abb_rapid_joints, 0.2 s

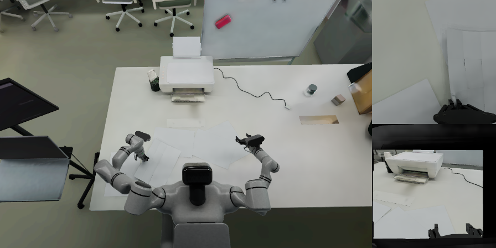R joints 0 122 -56 -95 -128 -66 126, 423 -326 148, 77 21 -60, 26 -96 0, 66. L joints -30 -81 120 77 120 77 -185, 315 326 52, 2 3 -100, -44 -90 -3, 8. Camera -145 46 1392, 48 0 -88, -2 -100 0
T_ROB_R: MoveAbsJ [-0.5,121.9,-56.1,-95.0,-127.6,-65.7,125.9], vmax, fine, tool0;
T_ROB_R: g_MoveTo 65.6;
T_ROB_L: MoveAbsJ [-30.0,-81.2,120.3,77.4,119.7,77.1,-185.2], vmax, fine, tool0;
T_ROB_L: g_MoveTo 8.4;

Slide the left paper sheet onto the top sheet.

T_ROB_L: MoveAbsJ [-24.9,-77.7,119.0,82.1,119.9,76.7,-187.8], vmax, fine, tool0;
T_ROB_L: g_MoveTo 0.0;
